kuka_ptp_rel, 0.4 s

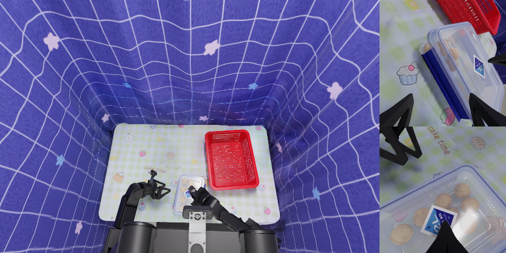R joints 0 20 54 -123 -11 -7 58, 239 30 111, 45 59 -67, 79 -61 0, 0. L joints -13 -28 0 104 73 -30 -69, 268 170 90, 21 -83 -52, -55 -54 64, 65. Camera 21 8 1299, 46 3 -89, 3 -100 -2

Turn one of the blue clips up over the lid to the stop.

R: PTP_REL {A1 -0.01, A2 -0.16, A3 0.06, A4 0.05, A5 0.04, A6 -0.01, A7 0.22}
L: PTP_REL {A1 -3.04, A2 3.71, A3 1.45, A4 -0.69, A5 11.51, A6 13.65, A7 0.97}
L: GRIP(99.9)
